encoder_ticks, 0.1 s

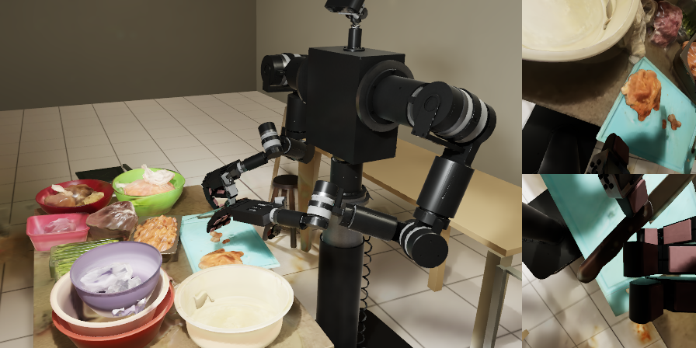R joints 92 -86 -114 -113 -49 79 49, 373 -362 109, 65 38 -66, -3 -85 -52, 0, tips -18 94 159, -26 127 155, -15 94 83, -12 113 60. L joints 67 89 119 88 110 44 54, 409 17 156, -54 -72 -43, -83 38 42, 122, tips -35 -91 164, 69 -223 214, 65 -250 188, 62 -267 155. Torso joints 146. Base. Camera 1062 1360 926, -42 -84 -34, -90 44 0
3098,1071,751,767,1493,2950,2610,0,-18,94,159,-26,127,155,-15,94,83,-12,113,60,2811,3063,3400,3046,3300,2549,2666,122,-35,-91,164,69,-223,214,65,-250,188,62,-267,155,146,0,0,2048

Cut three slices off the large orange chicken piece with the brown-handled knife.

3133,997,825,757,1569,3020,2569,0,-18,94,159,-27,127,156,-15,94,83,-12,113,60,2811,3063,3401,3045,3300,2549,2666,122,-34,-91,164,70,-223,214,65,-250,188,62,-267,155,146,0,0,2048
